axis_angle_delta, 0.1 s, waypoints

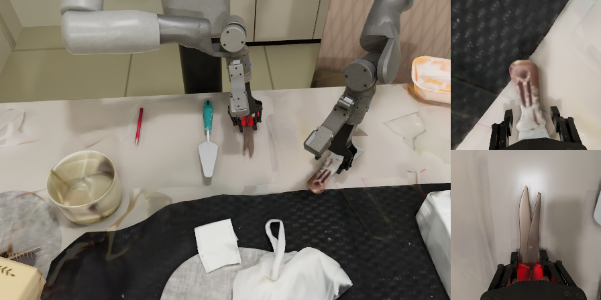R 281 117 22, 27 14 -95, -3 -99 -15, 30. L 432 298 45, 12 -13 -99, -74 -68 0, 55. Camera 965 24 771, -63 3 -78, 6 100 -1

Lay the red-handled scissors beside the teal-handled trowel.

right position: 0.0 0.0 1.2; rotation: 0.49 -0.53 0.69 0.8; gripper: 4.6
left position: -0.1 -0.1 -0.1; rotation: -0.05 -0.13 0.99 0.1; gripper: 5.5
